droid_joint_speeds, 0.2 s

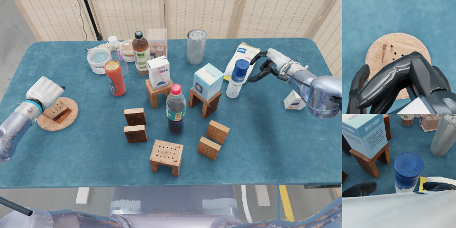R joints 32 -79 47 -85 -10 31 -47, 534 -258 152, 18 74 -65, 97 -24 0, 72, tips -14 85 127, -23 145 140, -27 79 86, -39 82 70, -56 79 65. L joints -23 -78 -20 -75 69 44 60, 446 460 77, 16 37 -92, 91 -40 0, 96, tips 13 76 133, 26 159 138, 30 80 88, 41 82 68, 57 79 64. Camera -3 -5 712, 54 3 -84, 3 -100 -2

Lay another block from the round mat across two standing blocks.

[0.00, 0.00, 0.00, 0.00, 0.00, 0.00, 0.00, 0.31, 0.000, 0.000, 0.000, 0.000, 0.000, 0.000, 0.000, 0.000, 0.000, 0.000, 0.000, 0.000, 0.000, 0.000, 0.000, -0.02, -0.17, 0.04, 0.23, 0.10, 0.03, -0.10, 0.00, 0.000, 0.000, 0.000, 0.000, 0.000, 0.000, 0.000, 0.000, 0.000, 0.000, 0.000, 0.000, 0.000, 0.000, 0.000]
